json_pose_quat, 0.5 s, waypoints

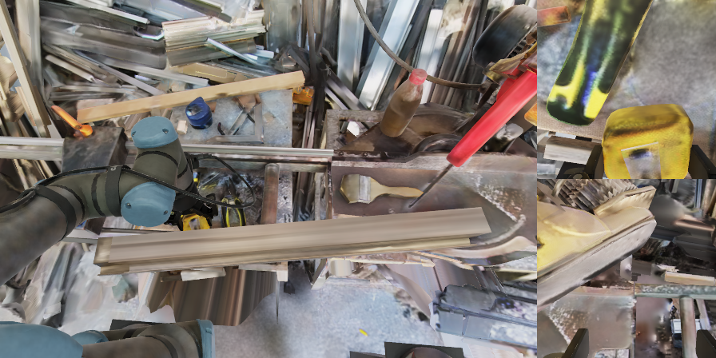R 382 -682 414, 47 1 -88, 3 -100 0, 87. L 312 230 27, -20 -5 -98, 24 -97 0, 69. Camera 73 -5 752, 46 7 -88, 7 -100 -4
{"right": {"position": [0.382, -0.682, 0.414], "rotation": [0.003, -0.970, -0.013, -0.243], "gripper": 0.087}, "left": {"position": [0.312, 0.230, 0.027], "rotation": [0.011, 0.987, 0.120, -0.103], "gripper": 0.069}}

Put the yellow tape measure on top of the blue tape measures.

{"left": {"position": [0.316, 0.230, 0.043], "rotation": [0.011, 0.987, 0.119, -0.104], "gripper": 0.028}}
